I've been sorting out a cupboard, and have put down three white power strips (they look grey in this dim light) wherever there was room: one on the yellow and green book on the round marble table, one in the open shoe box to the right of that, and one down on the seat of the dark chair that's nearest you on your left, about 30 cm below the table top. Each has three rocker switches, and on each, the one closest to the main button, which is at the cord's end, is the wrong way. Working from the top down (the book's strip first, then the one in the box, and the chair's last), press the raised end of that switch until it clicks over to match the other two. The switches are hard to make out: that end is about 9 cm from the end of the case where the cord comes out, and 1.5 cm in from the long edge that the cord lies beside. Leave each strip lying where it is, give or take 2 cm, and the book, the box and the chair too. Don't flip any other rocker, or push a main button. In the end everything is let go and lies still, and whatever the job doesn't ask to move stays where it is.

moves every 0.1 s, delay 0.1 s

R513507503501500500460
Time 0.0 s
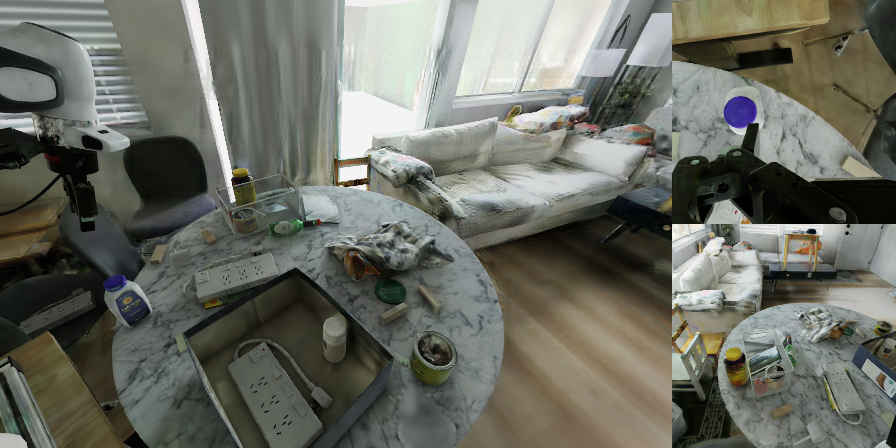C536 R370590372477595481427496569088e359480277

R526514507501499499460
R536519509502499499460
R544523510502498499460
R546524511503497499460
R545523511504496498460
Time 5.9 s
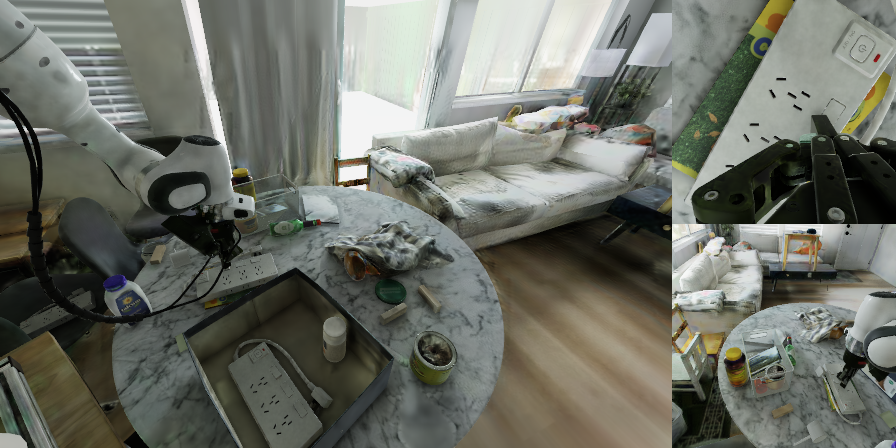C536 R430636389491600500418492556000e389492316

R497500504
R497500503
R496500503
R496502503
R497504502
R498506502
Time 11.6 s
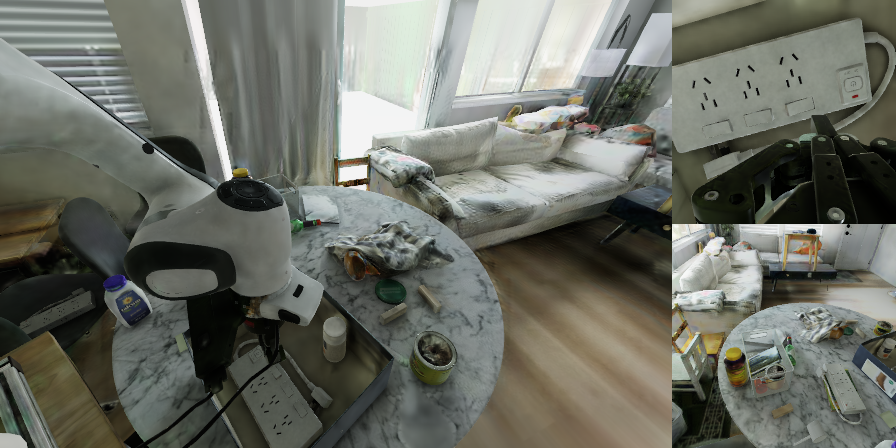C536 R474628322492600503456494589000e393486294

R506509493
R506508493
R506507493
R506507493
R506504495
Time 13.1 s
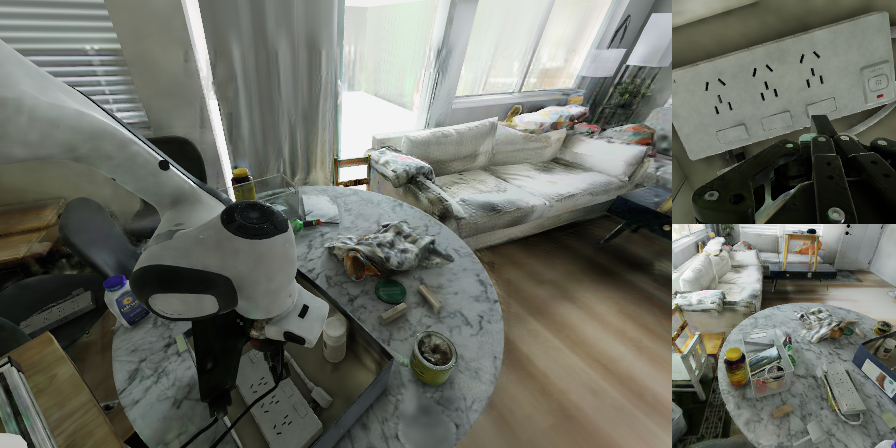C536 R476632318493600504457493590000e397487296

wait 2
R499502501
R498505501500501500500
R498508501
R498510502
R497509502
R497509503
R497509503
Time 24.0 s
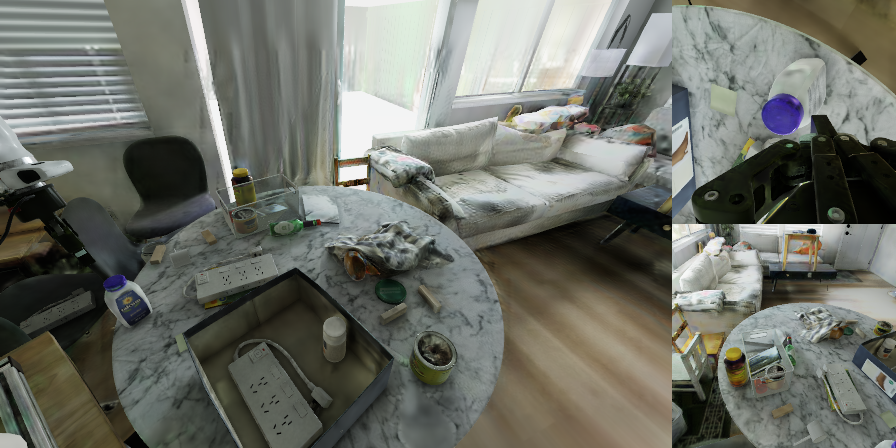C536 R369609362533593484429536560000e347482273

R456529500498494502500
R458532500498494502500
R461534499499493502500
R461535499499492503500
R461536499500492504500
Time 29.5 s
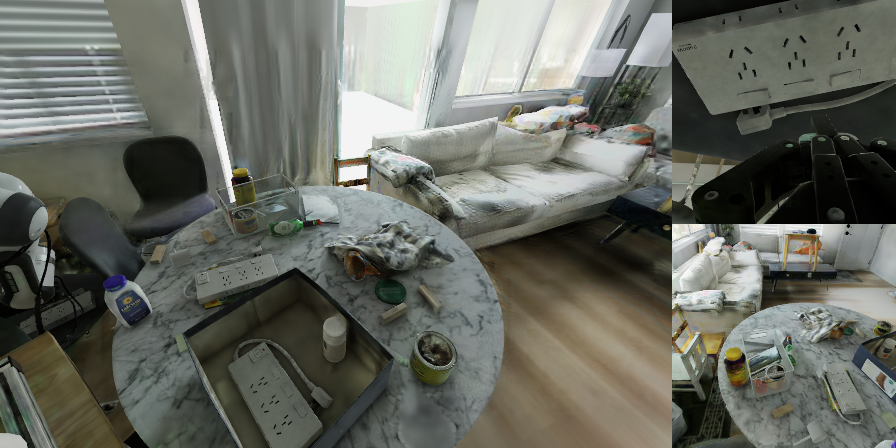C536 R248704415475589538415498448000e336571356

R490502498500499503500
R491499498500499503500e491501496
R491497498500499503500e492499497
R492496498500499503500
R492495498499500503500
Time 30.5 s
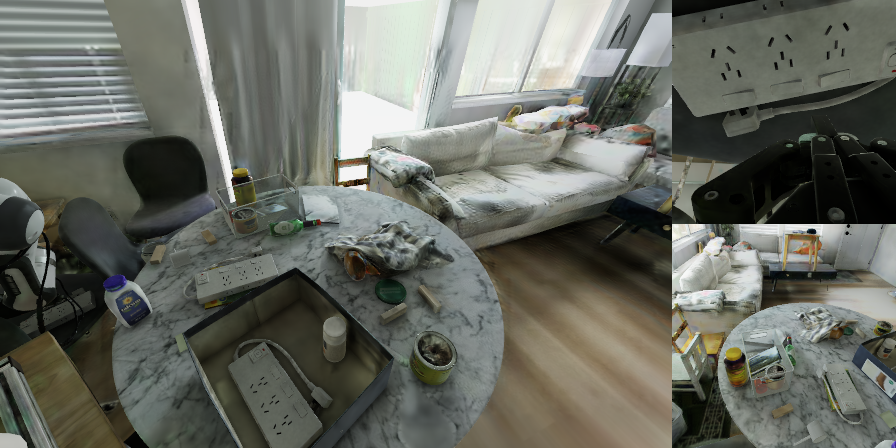C536 R245705415472588538415495447000e334573355

R502499500
R501498500
R501498500
R501498500
hold
hold
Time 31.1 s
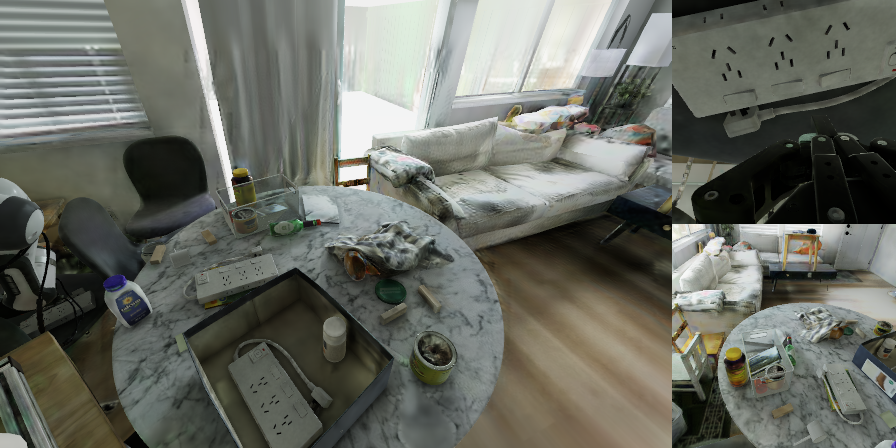C536 R245705415472588538415495448000e334573355

hold
R501500498
R501500498
R501500498
R501500498
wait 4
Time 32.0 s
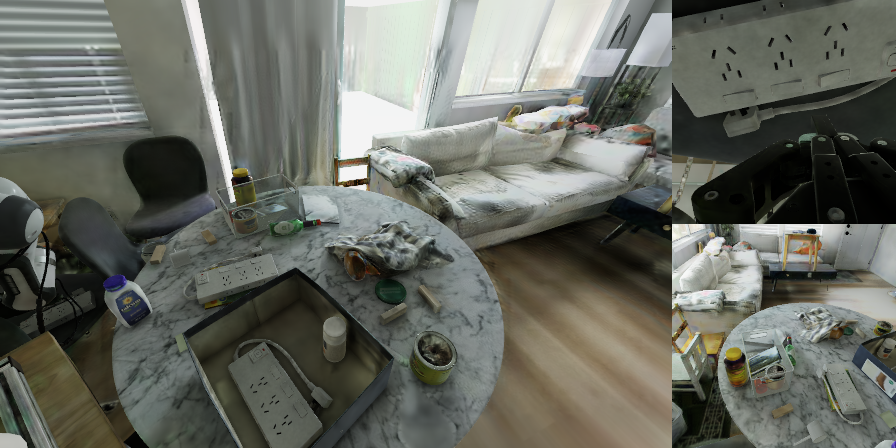C536 R245704415472588537415495447000e334572355

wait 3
R499502500
R498504500500500501500
R496507500
R494509500501500502500
R493510500
R492512501501501504500
R491514502501501505500
R491514503501501505500
R490515504501501505500e491524491
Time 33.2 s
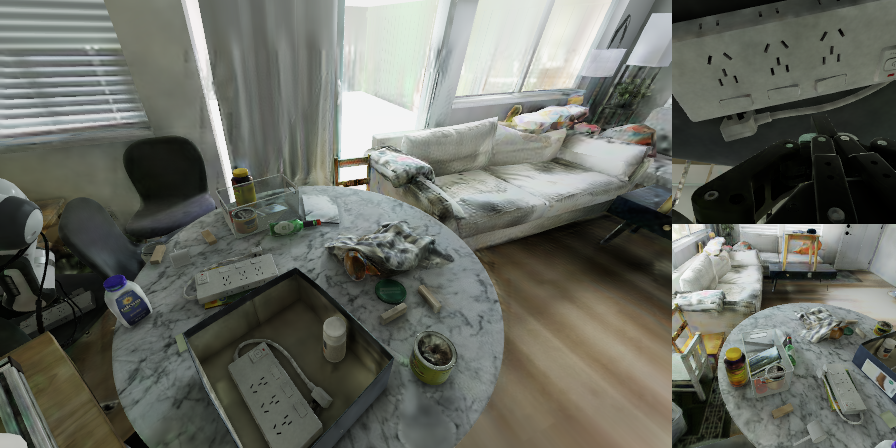C536 R245706414471588537415495447000e334573355

R489516505501501505500e490526490
R489515505501501505500
R488515505501502505500
R488516504501502505500
R490516504500502505500
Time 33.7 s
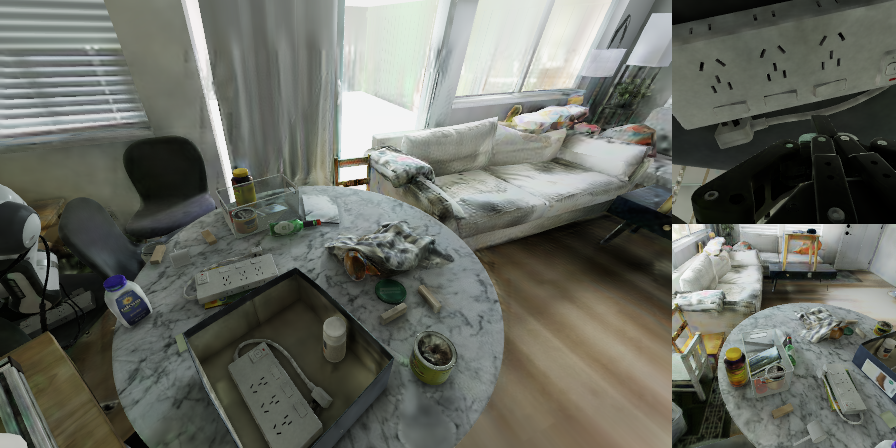C536 R244708414470588538415493447000e332576353

R492517504500502505500
R493518504500501505500
R493516504501501504500e493525489
R494514504501501503500e493522490
R493511504501501503500
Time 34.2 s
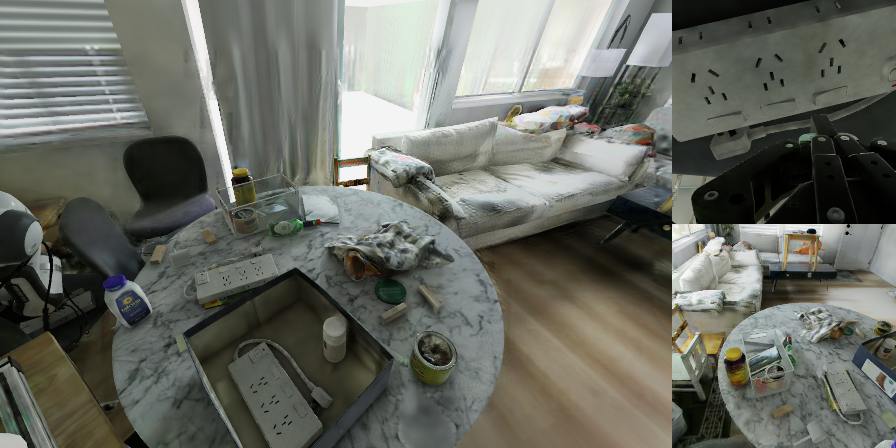C536 R243711414468587538415492447000e331580352

R492508503501501503500
R493507502500501503500
R494508502500502503500
R496507503500502503500
R497506505
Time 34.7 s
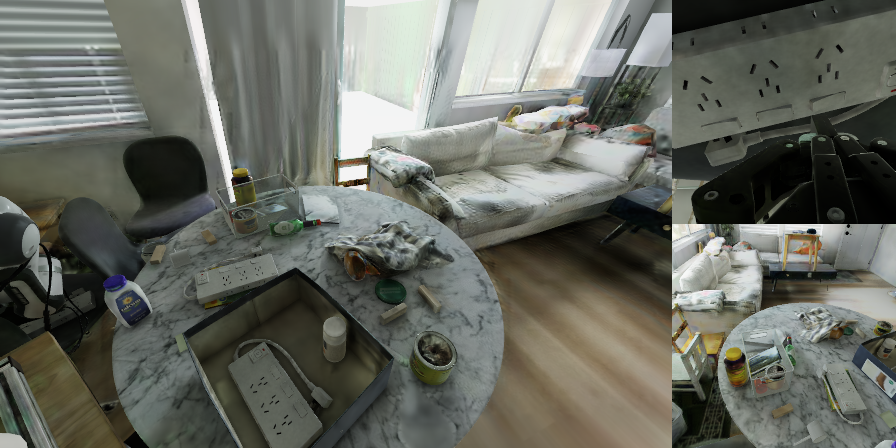C536 R242713413468587537415491448000e330582351

R497504507
R498502507
R498502506
R499501505
R499502505
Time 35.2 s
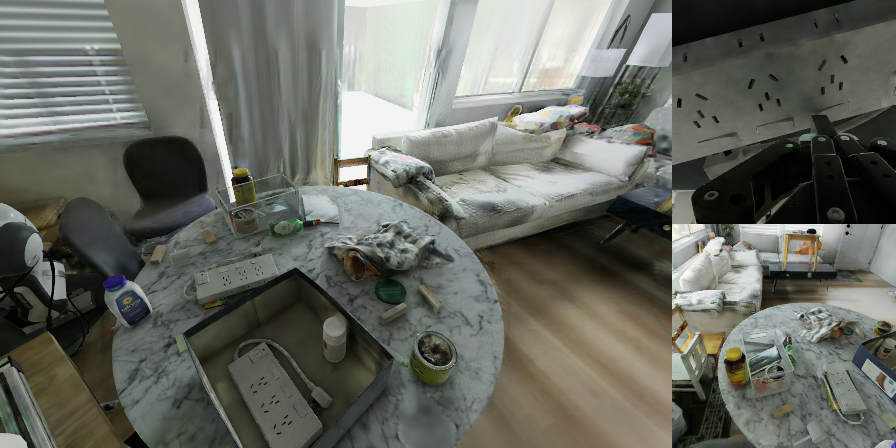C536 R242716414467586538415489449000e330586350

R500502504e495503496
R502503503e495503496
R504505502
R505507501
R505505501
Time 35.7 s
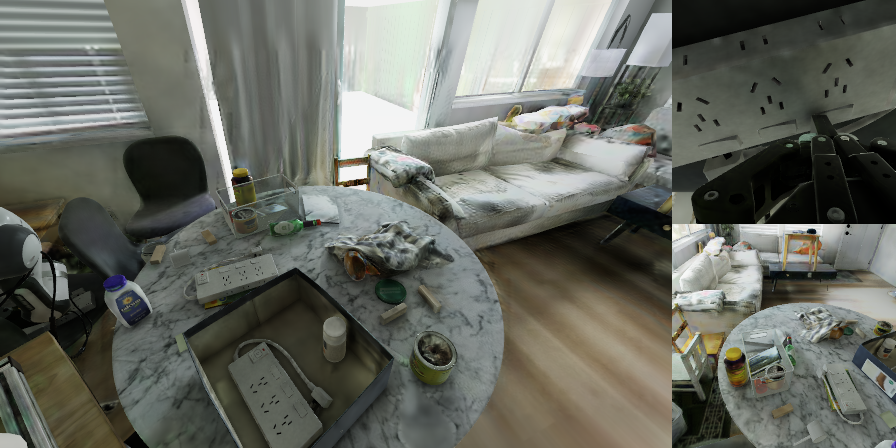C536 R242717414466586538415489448000e329588348

R507507500
R508509500
R509509500
R510512499
R512514498
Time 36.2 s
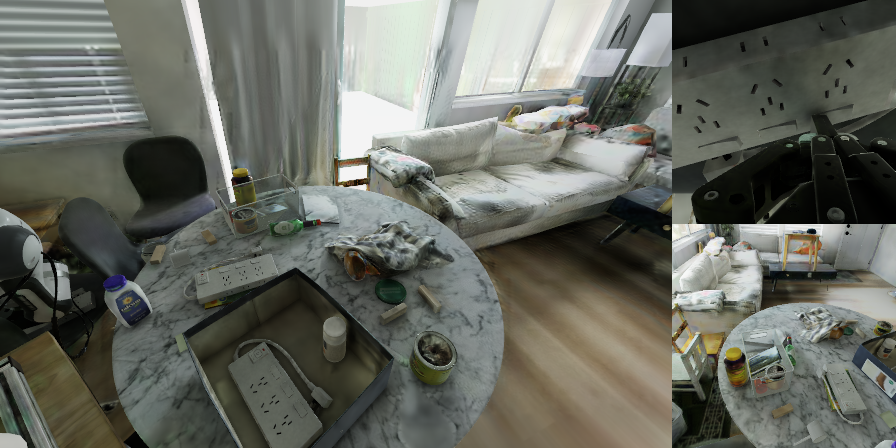C536 R242717414464585538415488448000e329588348

R500500500500500500500
hold
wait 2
R499490500
R497478499
R494468500500500500540
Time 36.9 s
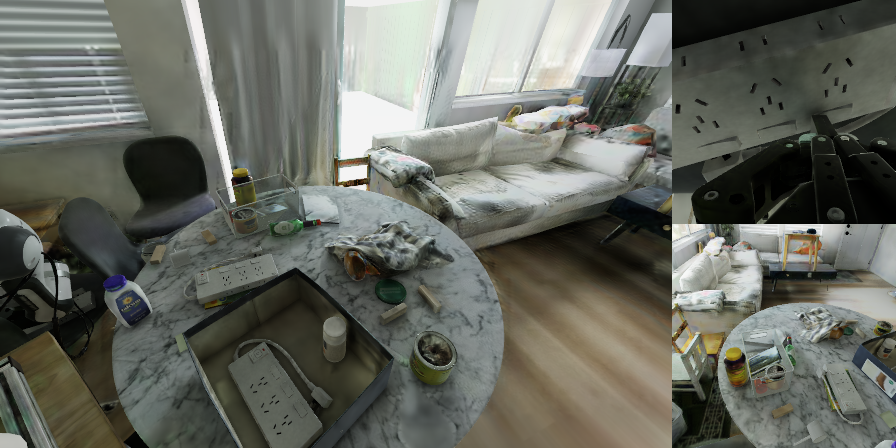C536 R241717414464585538416487448000e328587348

R492458501500500499540
R491453503500500499540
R491453504499500498540
R497465502499500497540
R503478498499500496540
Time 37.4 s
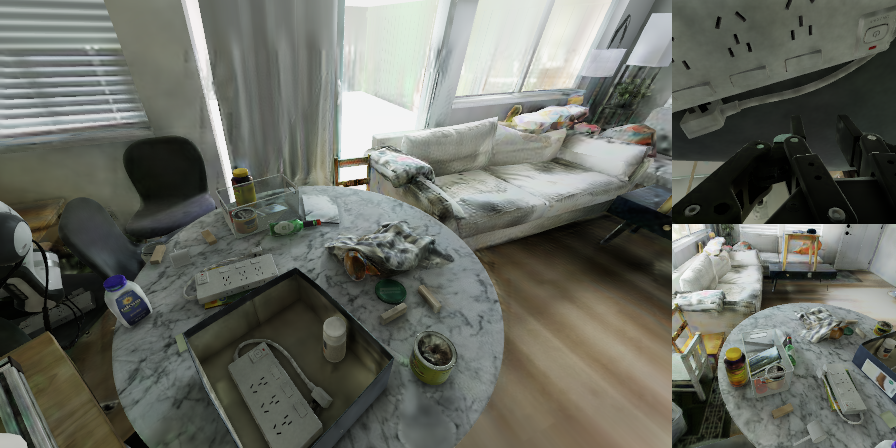C536 R235706417461584539416485448035e327581350

R508488495499499495540
R510493495499499495540
R510494496499499496531
R509493498500500496522
R508493498500500497513
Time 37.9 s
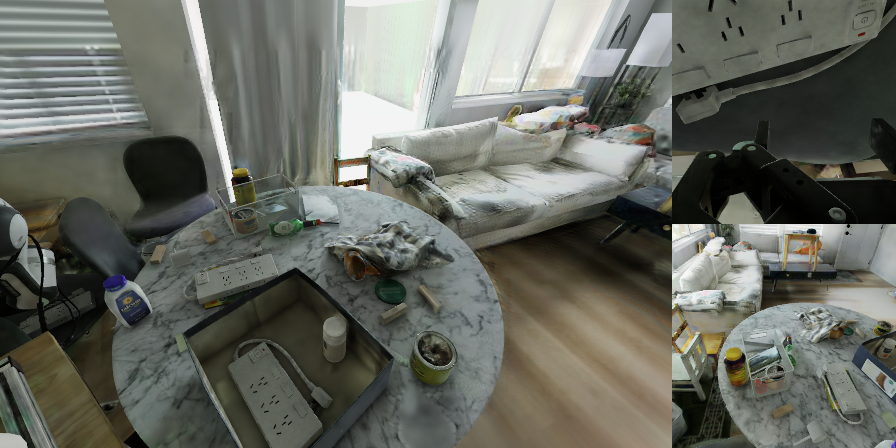C536 R235703417462584538416486448080e327577351

R507496494
R506501490
R504505489
R502506492
R500505496
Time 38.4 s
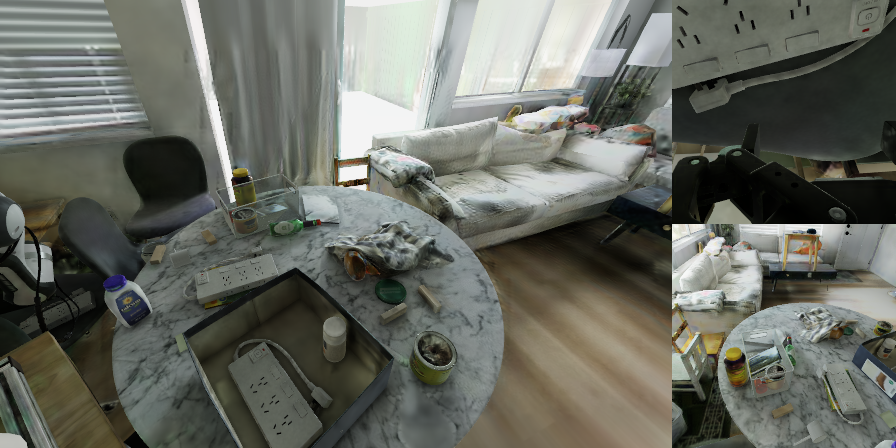C536 R237701416464585538415488448088e327573352

R499502500
R498500503
R498500503
R498500503
R498501503
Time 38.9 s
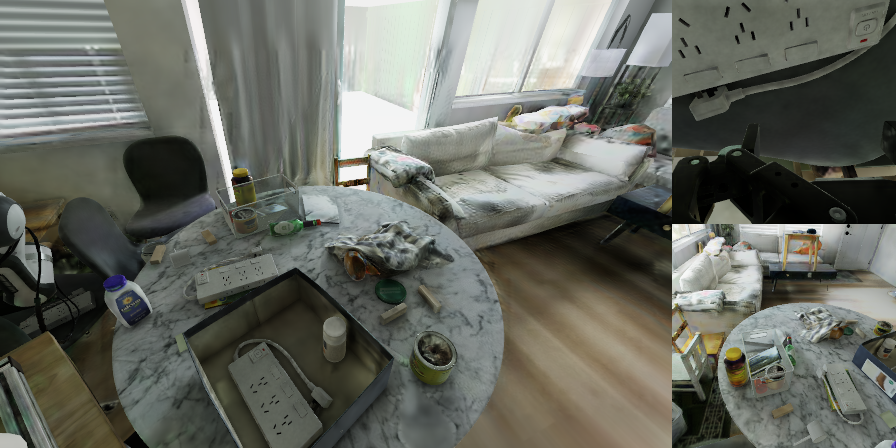C536 R237701415465586538416488448088e327573352

R498500503
R498500503
R498501502
R498501501
R498502500
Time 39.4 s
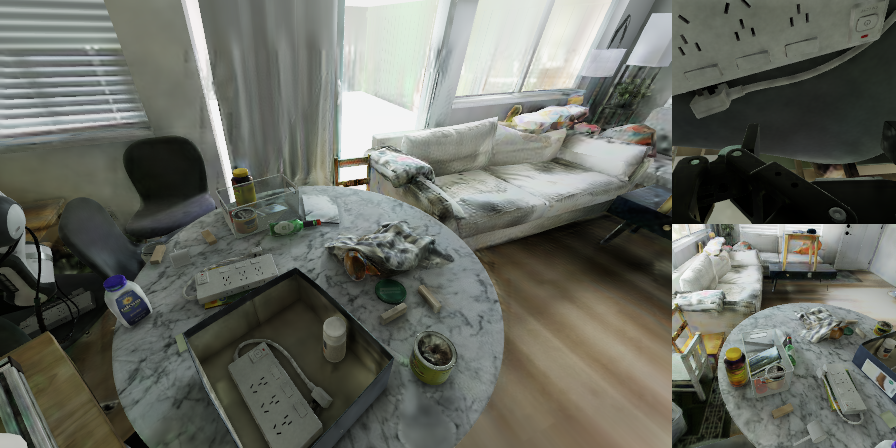C536 R237701416464585538415488448088e327573352

R498502500
R498503499
R498503499
R498502499
hold
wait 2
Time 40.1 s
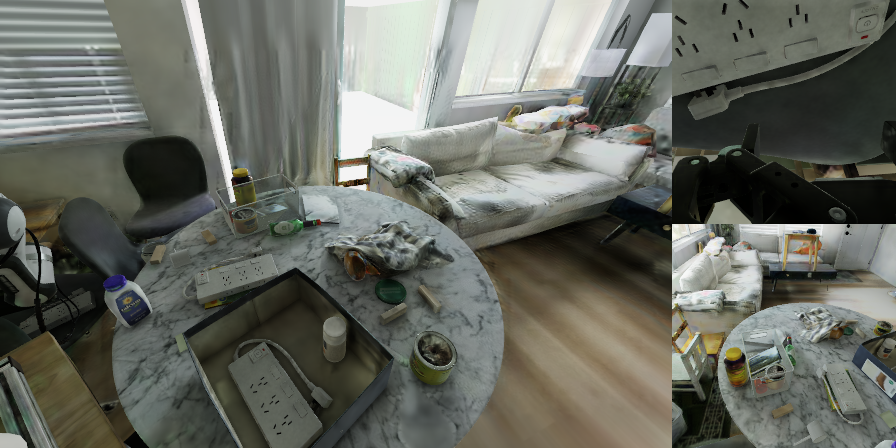C536 R237702416464585538415488448088e327574352

hold
hold
hold
hold
hold
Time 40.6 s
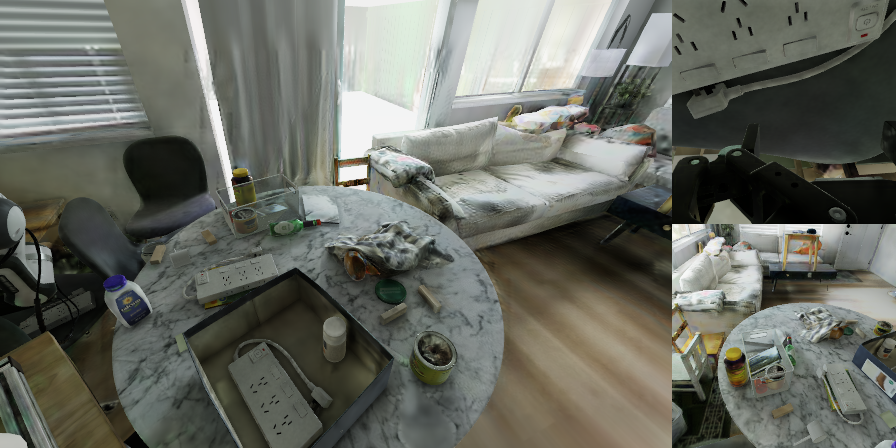C536 R236701416464585538415488448088e327574351

hold
hold
hold
hold
hold
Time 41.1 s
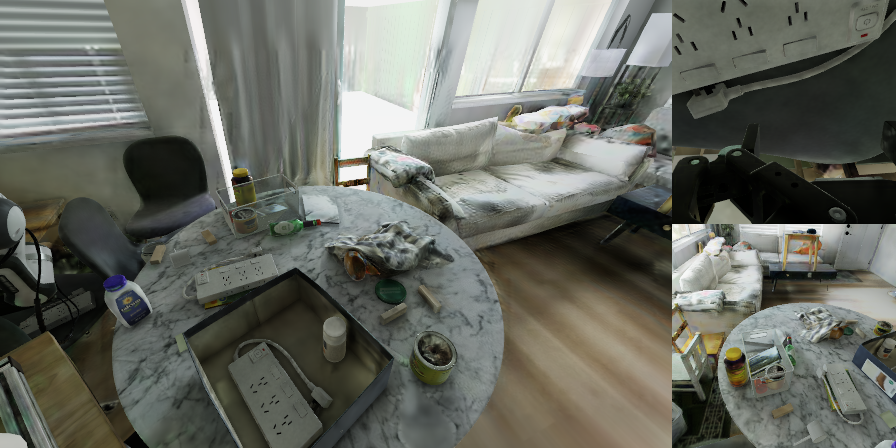C536 R236701416464585538415488448088e327574351

hold
hold
hold
hold
hold
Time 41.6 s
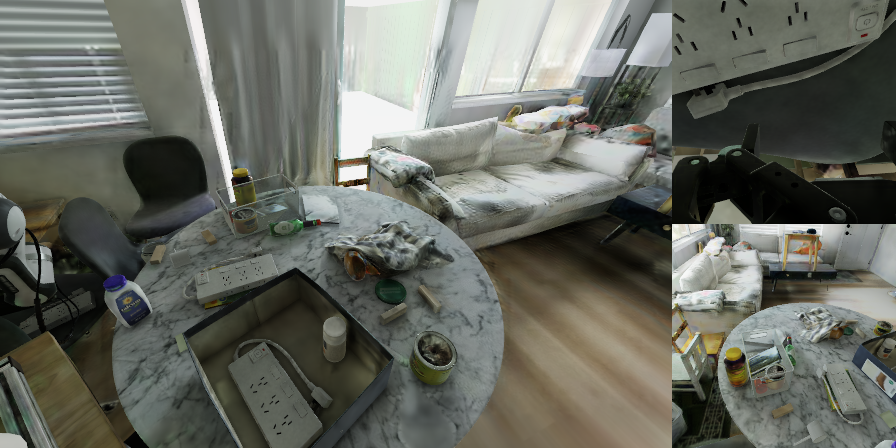C536 R236701416464585538415488448088e327574351

done
